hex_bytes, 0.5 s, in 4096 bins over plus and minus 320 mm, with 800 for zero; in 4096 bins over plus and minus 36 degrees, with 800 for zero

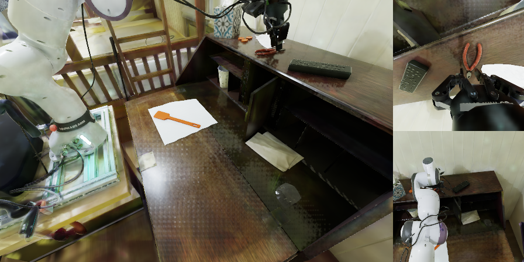R 302 238 695, 27 96 2, -11 1 99, 40. Camera 523, -6 71 70, 100 8 0

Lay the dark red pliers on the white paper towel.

81580083C7F58048068A3
